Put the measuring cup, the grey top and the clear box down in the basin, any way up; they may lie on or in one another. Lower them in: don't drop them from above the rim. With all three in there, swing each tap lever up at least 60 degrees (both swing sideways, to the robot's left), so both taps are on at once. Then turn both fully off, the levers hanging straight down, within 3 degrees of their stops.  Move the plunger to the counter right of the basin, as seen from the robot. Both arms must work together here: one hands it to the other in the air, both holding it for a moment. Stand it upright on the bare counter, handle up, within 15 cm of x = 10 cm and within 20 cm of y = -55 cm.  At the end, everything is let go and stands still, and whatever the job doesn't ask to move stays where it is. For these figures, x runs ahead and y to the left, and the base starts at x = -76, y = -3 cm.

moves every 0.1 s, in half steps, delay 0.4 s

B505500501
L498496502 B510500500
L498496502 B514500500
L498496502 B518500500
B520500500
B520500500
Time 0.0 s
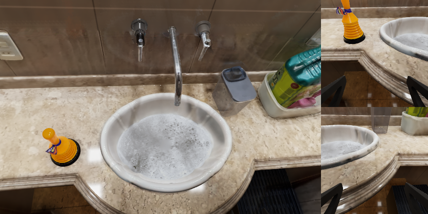C561 R584682262495533594600497506099e602697147 L465682255492535593600500508099e462696139

B521500500
B521500500
B521500500
B521500500
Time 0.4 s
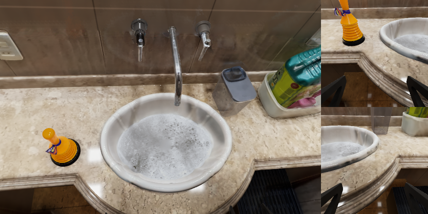C561 R584682266495533594600497506099e602697150 L465682259492535593600500508099e462696143

B520500500
B520500500
B520500500
B520500500
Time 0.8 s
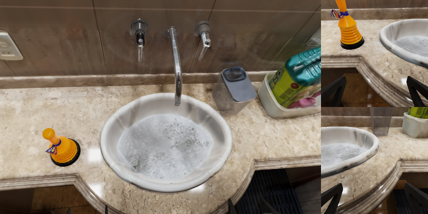C561 R584682271495533594600497506099e602697155 L465682264492535593600500508099e462696148

B520500500
B520500500
B520500500
B521500500
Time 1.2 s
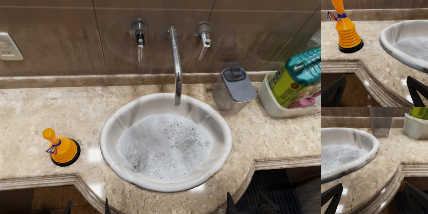C561 R584682276495533594600497506099e601697160 L464682269492535593600500508099e462696153

B521500500
B521500500
B521500500
B520500500
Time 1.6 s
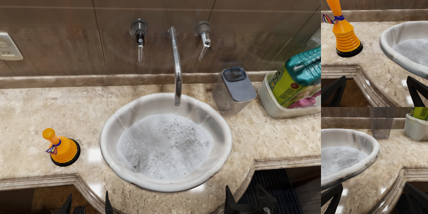C561 R583682281495533594600497506099e601697165 L464682274492535593600500508099e461696158

B520500500
B515500500
B510500500
B506500500
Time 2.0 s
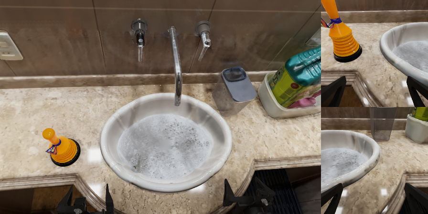C561 R583682286495533594600497506099e601697170 L464682279492535593600500508099e461696163

hold
hold
hold
hold
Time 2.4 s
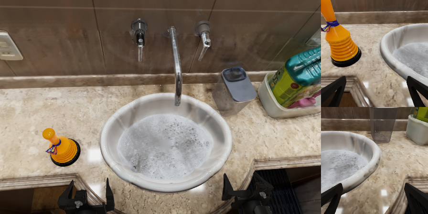C561 R583682290495533594600497506099e601697174 L464682283492535593600500508099e461696166

R503494512502498500500
R506488526504496500500
R520476565512492503500
R532466596516490503500
R551478621516492503500
R552490631518488505500
